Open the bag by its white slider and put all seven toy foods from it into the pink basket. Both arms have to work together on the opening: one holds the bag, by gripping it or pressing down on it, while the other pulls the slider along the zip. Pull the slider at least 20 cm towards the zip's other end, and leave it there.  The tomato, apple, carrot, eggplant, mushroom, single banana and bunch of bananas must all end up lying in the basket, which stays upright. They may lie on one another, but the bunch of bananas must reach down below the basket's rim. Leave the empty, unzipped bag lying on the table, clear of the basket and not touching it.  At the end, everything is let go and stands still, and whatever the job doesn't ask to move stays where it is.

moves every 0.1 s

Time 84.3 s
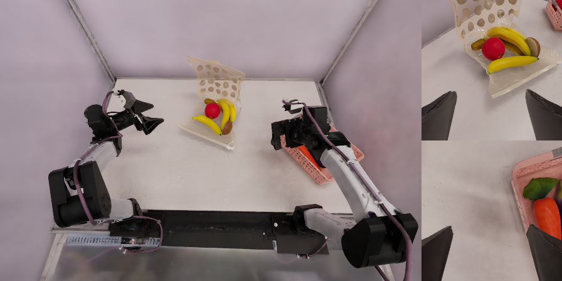C560 R568674352479572566596502528086 L450658374581501559559498419080

R473492510507519503500
R472492510507519503500
R464491509508519503500
R469493509507516503500
R471494512507518503500
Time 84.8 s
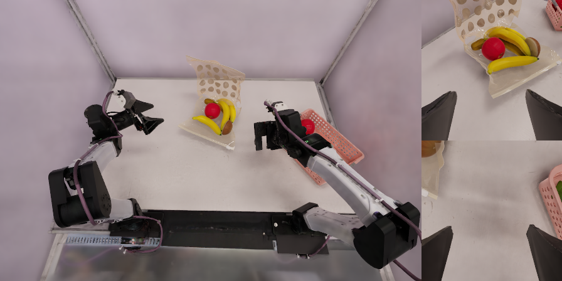C560 R554674351485570570598503518086 L450658374581501559559498419080

R470492515507518503500
R462490516508518503500
R465485516509515504500
R465483521511517505500
R465485524511518505500
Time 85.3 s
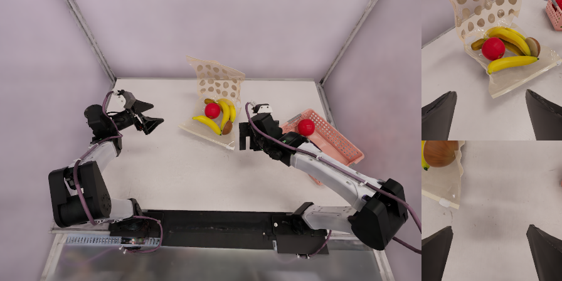C560 R541676352492569572600503508086 L450658374581501559559498419080

R458487527511518505500
R463489523510515505500
R466490526510516505500
R467492529511517505500
R461494533511517505500
